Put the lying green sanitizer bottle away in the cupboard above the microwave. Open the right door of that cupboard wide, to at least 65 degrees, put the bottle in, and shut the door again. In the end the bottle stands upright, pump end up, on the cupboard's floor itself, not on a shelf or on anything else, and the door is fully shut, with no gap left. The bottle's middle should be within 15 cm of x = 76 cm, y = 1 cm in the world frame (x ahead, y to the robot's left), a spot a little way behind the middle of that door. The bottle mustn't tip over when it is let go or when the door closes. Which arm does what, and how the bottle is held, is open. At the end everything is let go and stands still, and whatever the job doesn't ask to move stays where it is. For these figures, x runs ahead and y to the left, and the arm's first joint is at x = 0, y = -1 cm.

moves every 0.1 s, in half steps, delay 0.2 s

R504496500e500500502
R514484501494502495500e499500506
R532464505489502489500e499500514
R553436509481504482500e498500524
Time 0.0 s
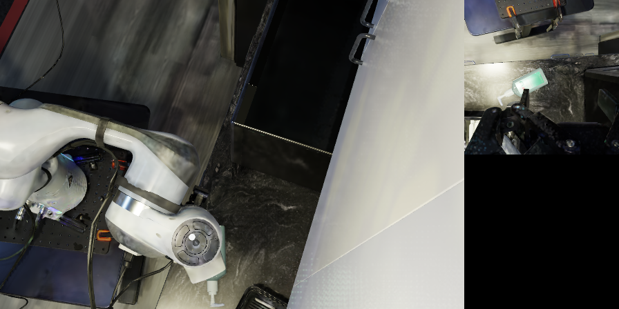C574 R474781301488596526539481590088e374713336

R571406514474506476500e497500534
R584380524468510471500e496500542
R593360536465510465500e498500550
R600346549463510461500e499502556
R603336565464510459500e504504563
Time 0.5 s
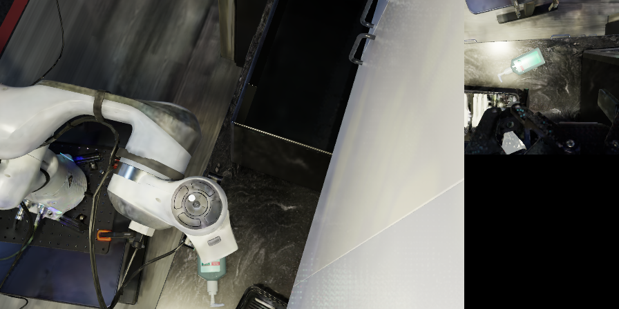C574 R487767305503599511538488592088e375713341

R603332583464510457500e510504567
R605332602464508455500e516508570
R604336622466506455500e520510570
R598346637470504455500e526512571
R593360649472502457500e530514569
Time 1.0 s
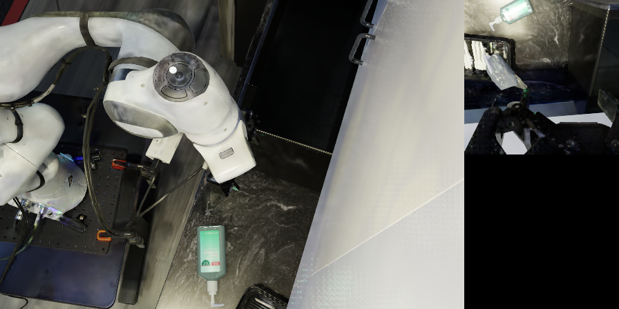C574 R508737324532594489538498592088e376714353

R587376654475500460500e534516565
R579394654479498462500e537516560
R571412649483498466500e537518556
R564428638487498471500e538518550
R555442623490498475500e538516542
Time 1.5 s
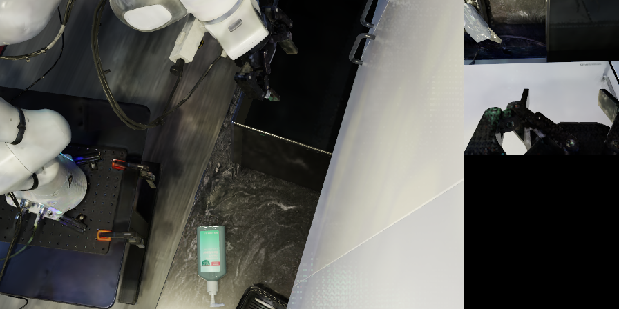C574 R523718355553582480535500594088e379717364

R545452602492498479500e533514533
R535462575493498483500e528512527
R526468544495500488500e520508518
R517474518497502492500e513506511
R510480501497504494500
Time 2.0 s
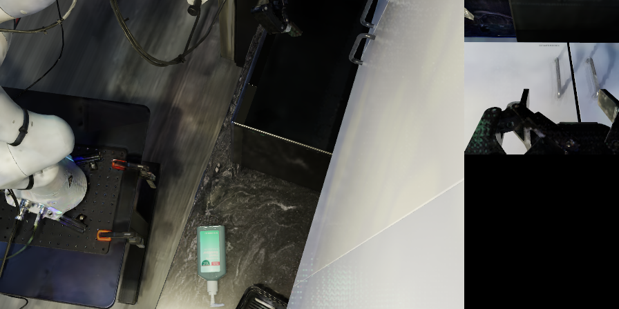C574 R532710380565573479530500595088e384719371

R507482495497504494500
R507486495496504496500
R505486494496504496500
R505488494496504496500
R504488496496504496500
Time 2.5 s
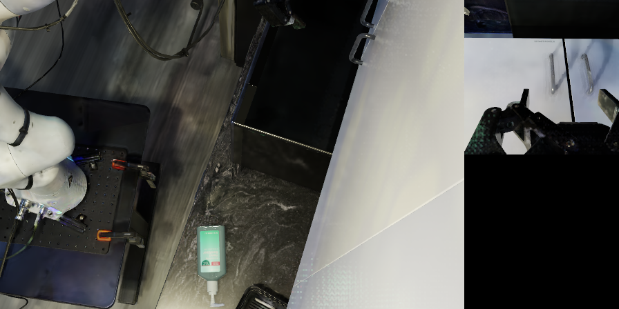C574 R533709380566572479530500595088e385720372

R502492498
R502496498
hold
hold
hold
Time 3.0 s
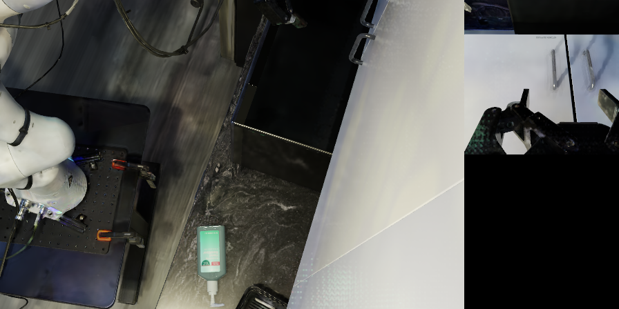C574 R533708380567570477532501595088e386720373

hold
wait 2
R518524496502500500460
R537546489502500500460
R552566485502500502460
R562580479502500502469
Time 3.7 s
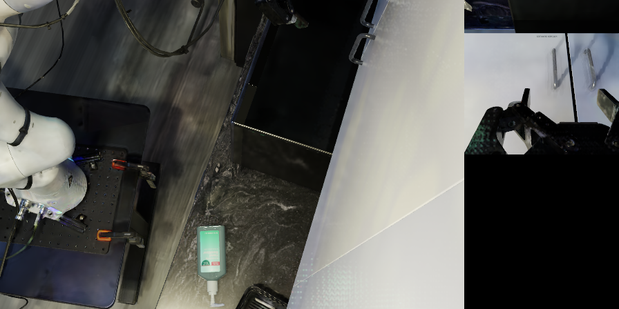C574 R535709379568570476533500595076e387720373

R566582478502500502478
R566580480502498502487
R545556488
R545554488
R549556488
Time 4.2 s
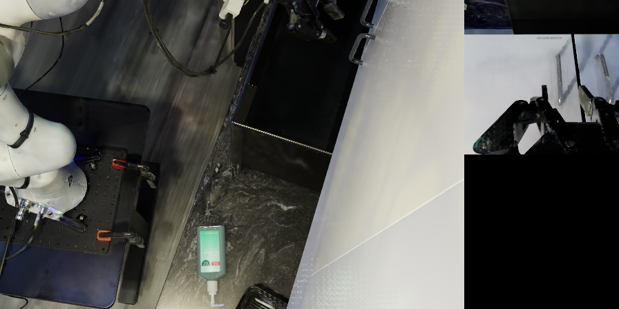C574 R546722375567570475534502594044e392721373

R541550492
R537548491
R531542495
R524532500
R516526501
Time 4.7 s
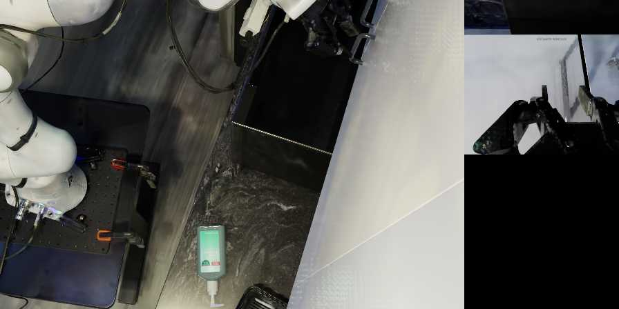C574 R553729372567570475534502594044e397722373

R508518505504498500460
R503512506504498500460
R501510508504498500460
R501508508504498500468
R499508506504498500476
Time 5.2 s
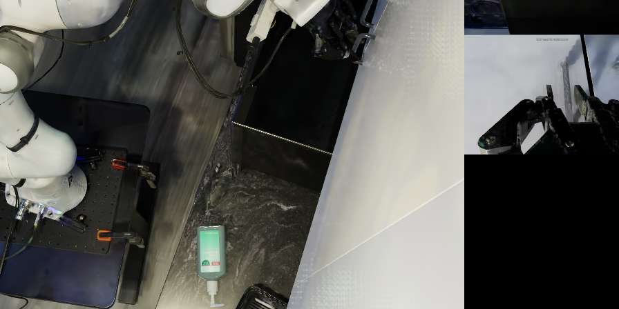C574 R556732371567570475534502594024e399723373

R500508502504498500486
R498508498504498502490
R498508498504498502490
R498508498504498502490
R498508498
R498508498
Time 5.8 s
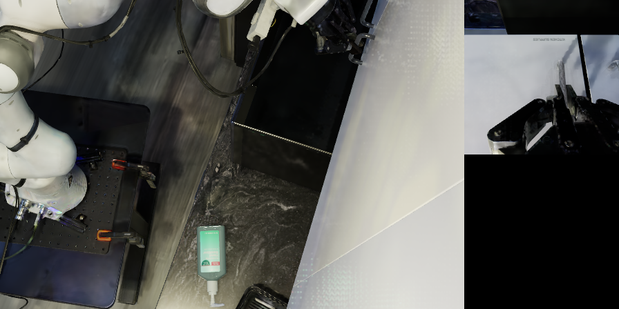C574 R556732373567570476533501594010e399723373

R496508498
R496508498
R486508501
R476508504498494502490
R451508510498490502490
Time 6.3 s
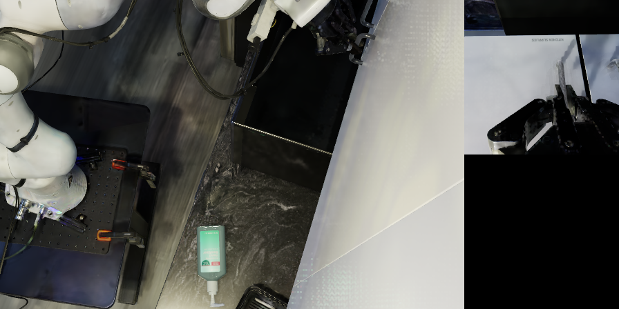C574 R556732373567570477533499594010e398722372

R429508514498484502490
R410508516498480504490
R402508515496478504490
R405508512496478502490
R401506507496480502490
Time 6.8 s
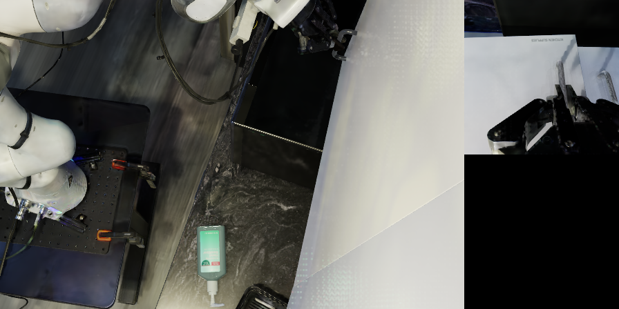C574 R545732375569571484524498597010e386719370

R395506505494480499490
R387506504494480499490
R405506502494486497490
R402506497494486497490
R398506495494486497490
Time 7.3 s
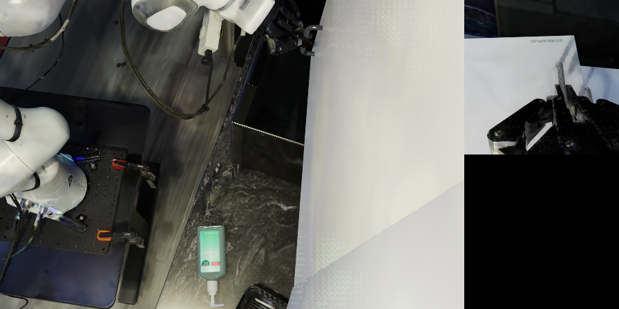C574 R530732377570571495510498599010e370719369

R386506492494482499490
R404506491494486499490
R399506487494486499490
R393506482494484499490
R383506480496480502490
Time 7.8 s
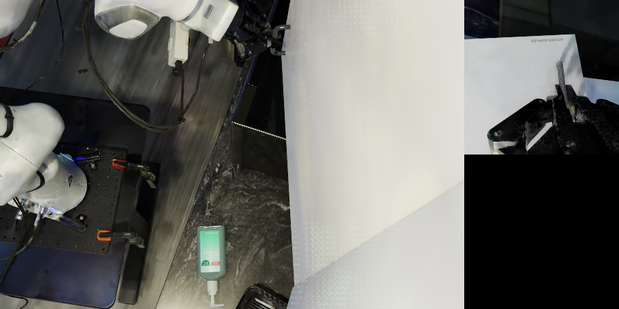C574 R518732377571570501501498600010e357721368

R399506481496484502490
R396506477496484504490
R392506472496484504490
R382506467496480504490
R400506471496484502490
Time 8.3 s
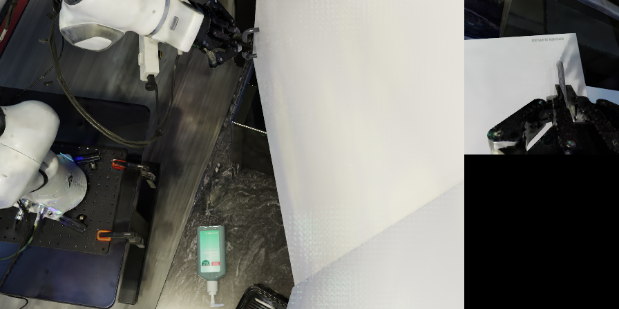C574 R504732375571570508490498600010e344725366

R399506467496484502490
R397506461496482502490
R389506456496480502490
R407506462496484502490
R405506457496482500490
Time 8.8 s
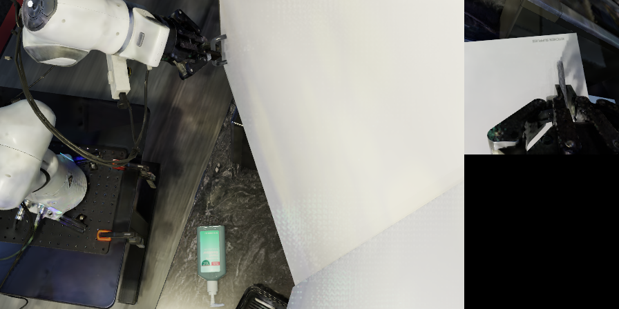C574 R487732370569570517478498598010e331732361

R404506453496482500490
R396506447496478500490
R414506454496482500490
R412506448496482500490
R413506444496482500490
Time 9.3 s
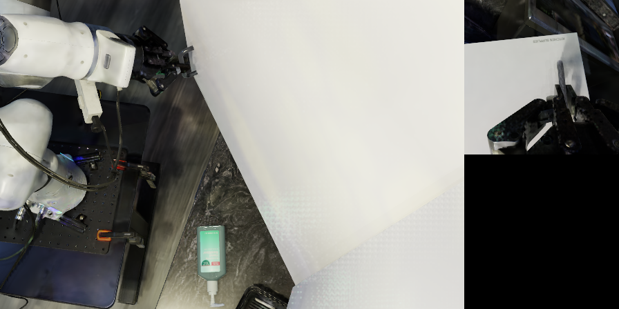C574 R473732363567570525467498594010e321738356

R405506437494480501490
R420506447494484501490
R419506441494484501490
R417506436494484501490
R412506428494482501490
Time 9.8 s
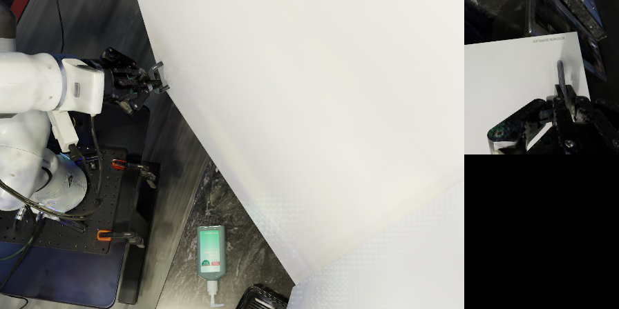C574 R461732355564569533456498590010e315745351

R425506437494486501490
R427506435494486501490
R433506436492486501490
R435506438492486501490
R441506441492486503490
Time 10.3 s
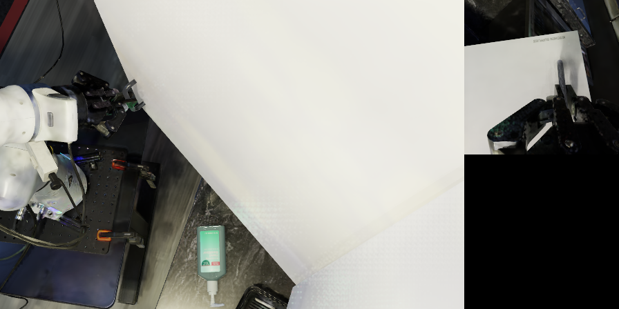C574 R452732347561569539448498586010e311749347

R447506445492488503490
R456506454492490503490
R461506460492492503490
R465506463492494503490
R467506465492494503490
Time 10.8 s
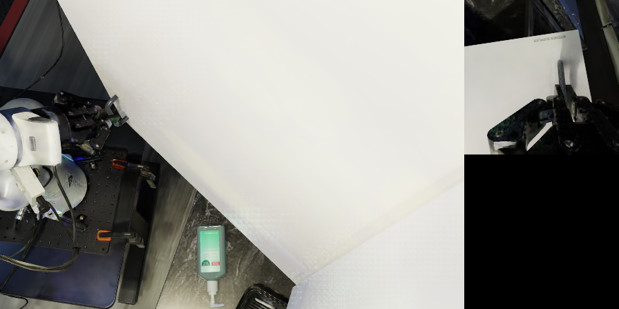C574 R445732340559568544442498581010e309751343

R467506465492494503490
R467506463492494503490
R465506463492494503490
R469506467492496503490
R472506471492496503490
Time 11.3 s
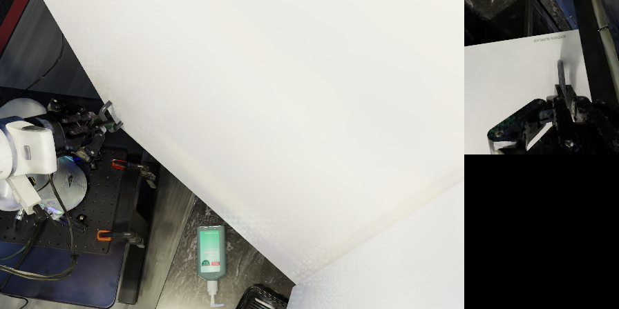C574 R442732337558568545439498580010e309751342

R476506476492498503490
R478506478491498505490
R478506478491498505490
R478506478491498505490
R481506482492498503490
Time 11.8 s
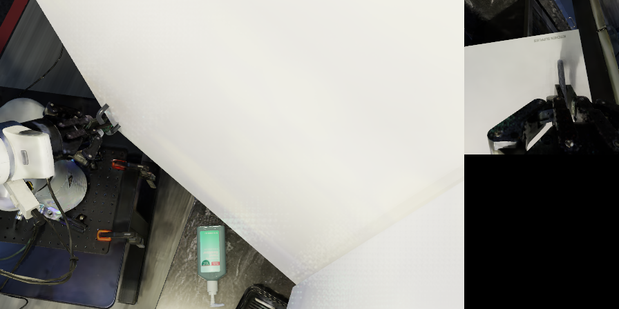C574 R441732336557568545439499579010e309752341

R485506487494498503490
R487506491
R491506493
R490506495
R492506497
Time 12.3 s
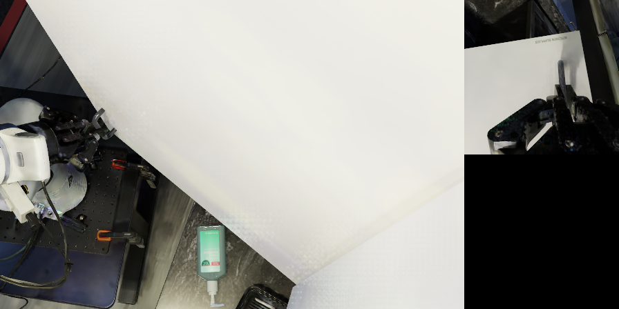C574 R440732334557570544439500579010e309752341

R494506497
R494506499
R494506499498500502530
R494506499498498502530
R494506499498500502529
R500496502500500498521
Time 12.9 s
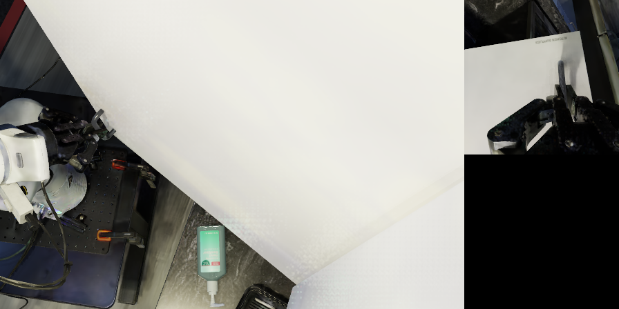C574 R439734333555571543439500579019e309752341

R502492502500500496512
R502492502
R502492502
R502492502
R502492502
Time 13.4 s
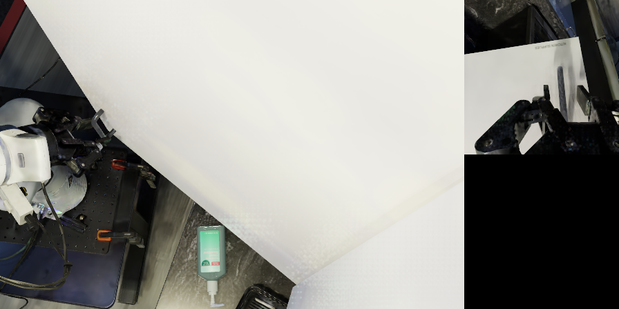C574 R439734333555572543438500579040e309752341

R502492502
R502494502
R504494502
R504496502
R489496483
R473498465
R459506440502502502500
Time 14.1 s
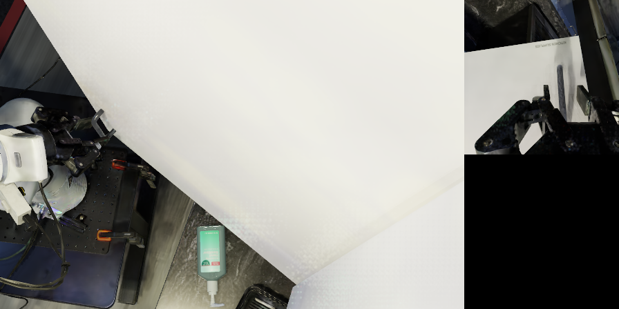C574 R439733333556571543438501579040e308753340

R449516421501504508500
R448522425499504512500
R470542431500506520540
R492560437500510526540
R505564444500512528540
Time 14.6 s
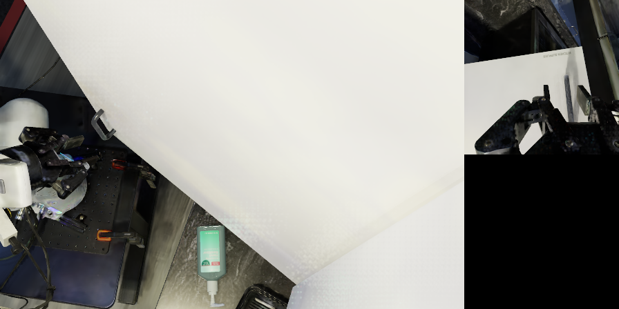C574 R433734322557570544440498580042e308753340

R523576448501514534537
R534584451503516538528
R541590449504520543519
R532570459503516534510
R536570457503518532500
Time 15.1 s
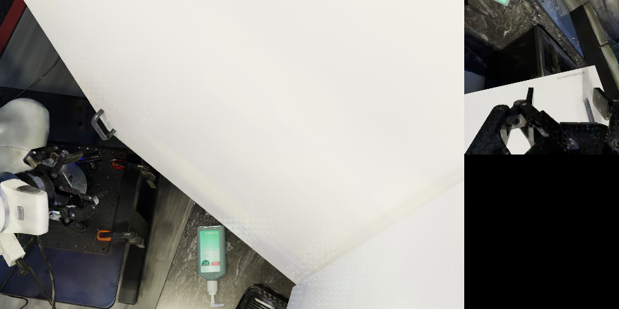C574 R437746315549577542446489584086e312748340

R538572453503520532500
R543580450503524536500
R534566457503520530500
R538568457503520530500
R540572453503520532500
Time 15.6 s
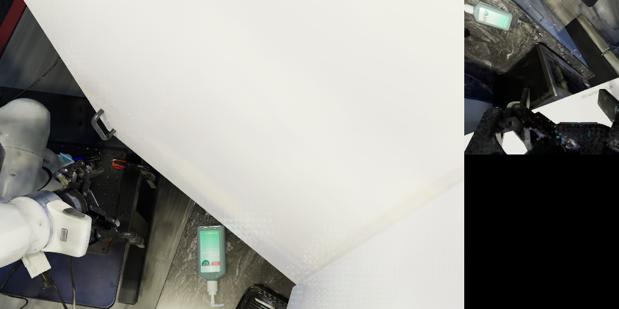C574 R443756310539582541455479587087e319739340

R543580450503522534500
R532564457501518530500
R534566457501518532500
R536566453501520534500
R541572447501522536500
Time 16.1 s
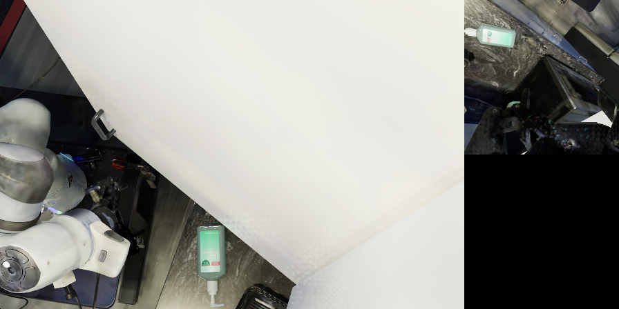C574 R451769304529587541468469589087e331729338

R532556453499518530500
R536558451499518532500
R539560449501518532500
R543564450501520534500
R536554457501518530500
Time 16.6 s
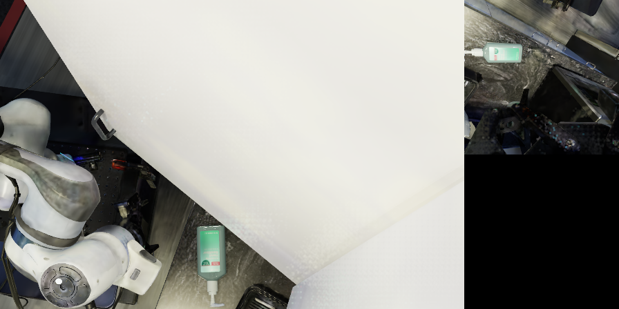C574 R458781298519589540481463591087e344721336

R535548463502516528500
R535538469502514524500
R533532473502514520500
R530526477502514518500
R528520480503512516500
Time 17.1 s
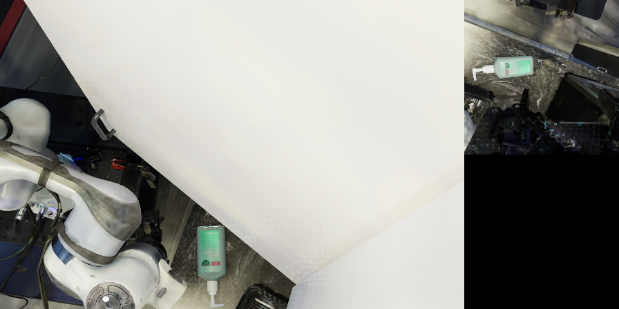C574 R463791292509591540493461592087e358716333

R526516484503510514500
R523512488503510512500
R521512492503510510500
R519510492503510510500
R519510492503510510500
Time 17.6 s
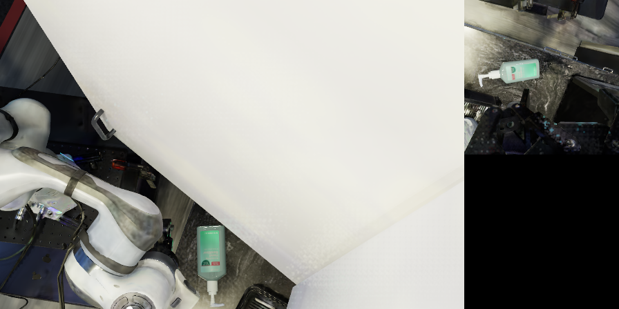C574 R466795289505592540498460592087e366715332

R517506493503508510500
R512502497503508508500
R510500499503506506500
R508496503501506506500
R506494503501506506500
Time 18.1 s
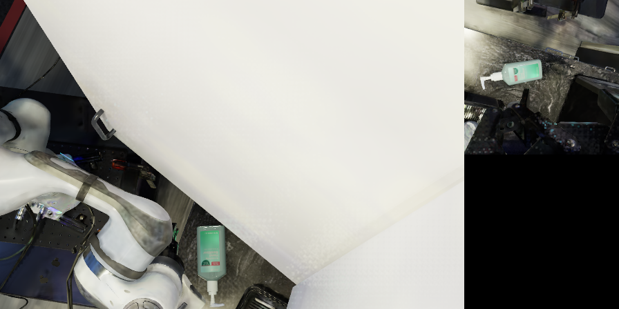C574 R467797288503591540501460591087e370714331

R506494503501506506500
R504496502502504504500
R502498504
R498498504
R498498504
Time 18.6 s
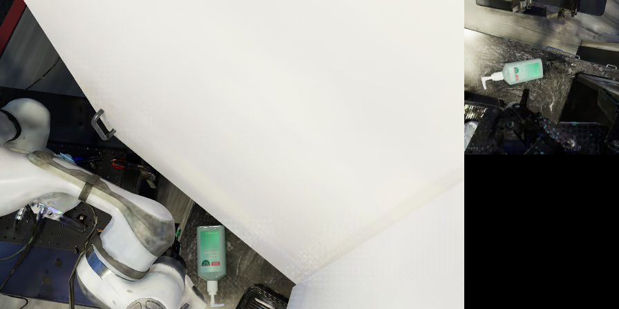C574 R468797288503592540503460591087e370714331

hold
hold
hold
hold
hold
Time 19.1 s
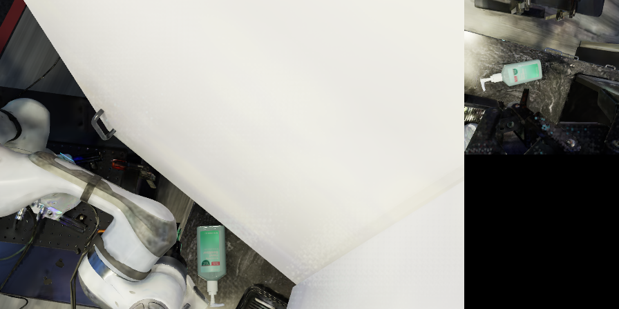C574 R468797288502591541504459591087e371714330

R500500500e500500498
R500500496500506502500e496500496
R503502492500512502500e493502491
R505502486498518504500e487504485
R508504481496526504500e482504480
R510508473493532505500e476506474
R513514467491538507500e471510465
R515520463491542507500e466512457
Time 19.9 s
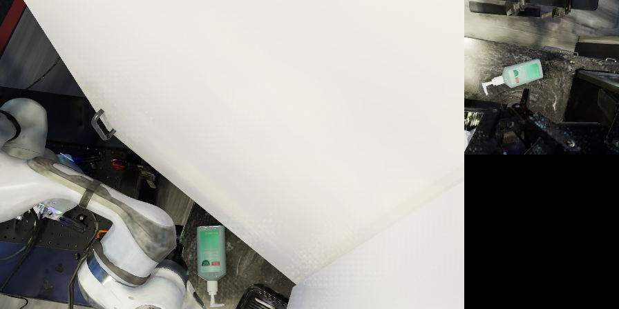C574 R469797287504590542515457589087e371715328

R517526465493546507500e462516448
R521534468495550510500e463520440
R523544472499554512500e466524433
R526558476501556512500e471528425
R530572483505556514500e477532418
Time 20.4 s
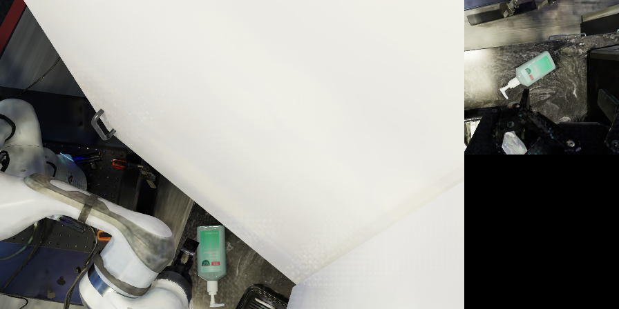C574 R473801280509592539547461579087e369717319

R533588493507556517500e484536412
R534600503508556519500e492540407
R535612511510554521500e500544406
R536620519512552523500e511548405
R536628527512550525500e520550407
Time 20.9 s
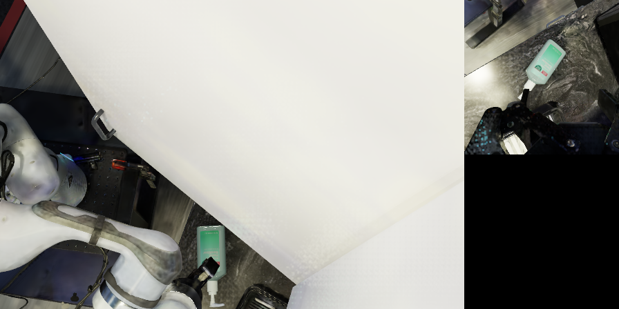C574 R478815276510592539578469554087e371721307

R533632533510546525500e528552410
R529634539508544525500e532552416
R524632542506540525500e537550425
R518626544506536525500e538550433
R514618543504532522500e539546441
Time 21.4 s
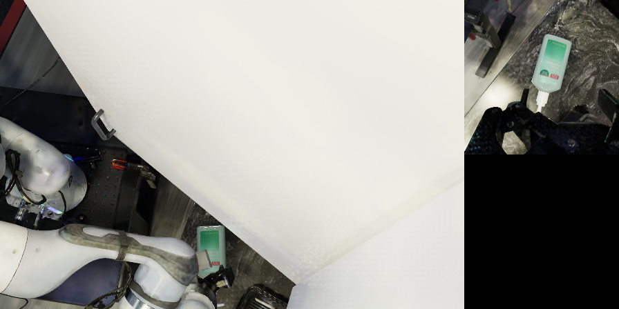C574 R482837279505591541596484524087e378727296

R512606541502526520500e537542449
R509592537501520516500e532538457
R507576533499516512500e525532464
R506558527499510506500e516526473
R506540521e506520478
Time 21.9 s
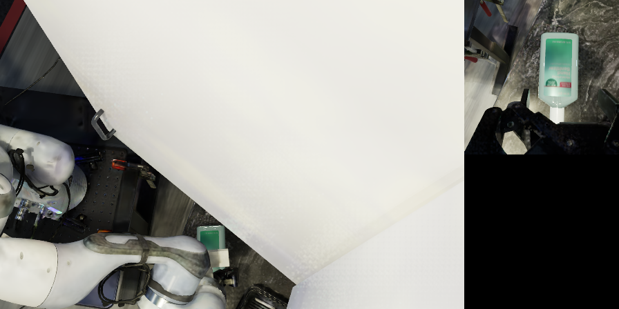C574 R483854284498590543600500506087e385732289

R505528516
R505524512
R507522513
R507522513
R505520514
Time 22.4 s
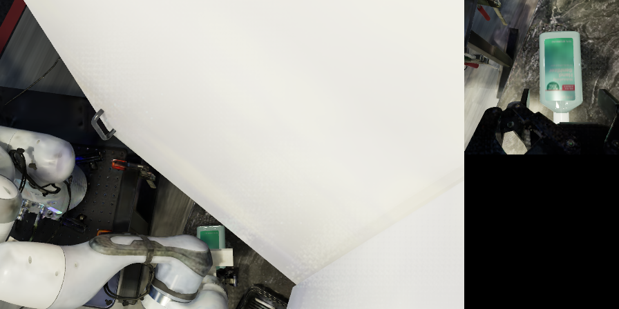C574 R483856285497590543600502503087e387734288

R503514512
R501508508
hold
hold
R500496498
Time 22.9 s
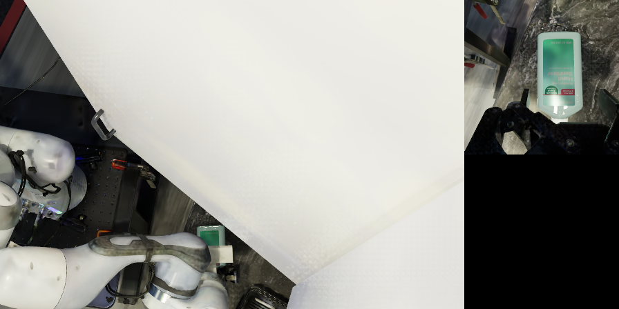C574 R483859287498590543600500504087e387735286

R500496498
R498496498
R498496498
R498496498
R498496498
R498496498
R498496498
R498496498
R498496498
R498496498
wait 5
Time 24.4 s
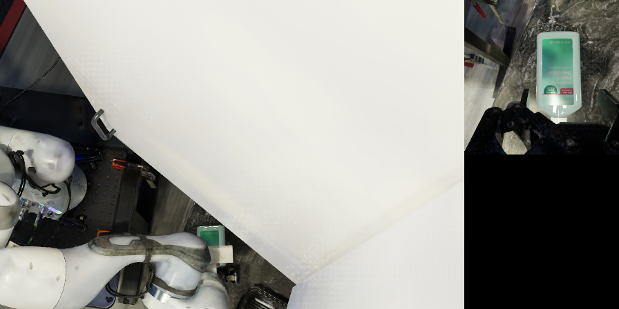C574 R484859286499591542600500504087e387735286

hold
R499524514
R500546526
R500548526
R504558526
R508558525
R510558523
R510550521
